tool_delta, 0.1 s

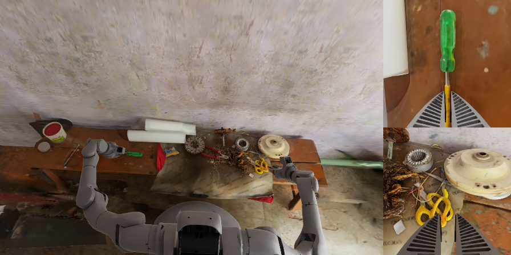R 497 1304 600, -15 81 56, 98 3 22, 27. L -491 1346 729, 5 93 36, -9 37 -93, 8. Camera 1377, 0 82 57, 100 0 0

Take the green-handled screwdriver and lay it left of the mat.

R500500500500500500499 L493496509501501500492
